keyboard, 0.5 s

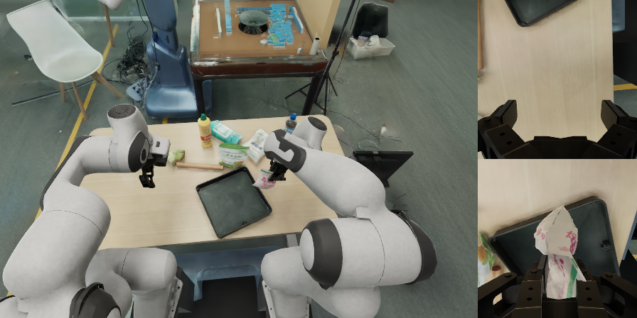R 153 899 524, -33 94 -3, 9 0 -100, 21. L -291 806 466, 0 100 0, -1 0 -100, 85. Camera 1111, 2 83 56, 100 -2 0

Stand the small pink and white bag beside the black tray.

R> d44 f43 w4 i1 e1 l13 x21
